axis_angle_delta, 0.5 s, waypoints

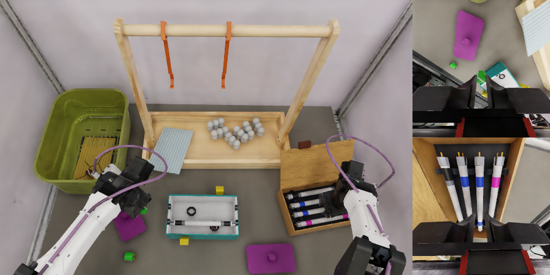R 302 -413 73, 11 -23 -97, -98 -18 -7, 25. L 273 197 164, 25 18 -95, 77 -63 8, 24. Camera 4 -2 1050, 50 0 -86, 1 -100 1

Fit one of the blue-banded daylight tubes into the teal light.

right position: -0.1 -0.1 -0.1; rotation: -0.63 0.61 0.48 0.5; gripper: 2.5
left position: 2.8 -13.6 -1.8; rotation: -0.81 -0.14 -0.58 8.4; gripper: 0.0
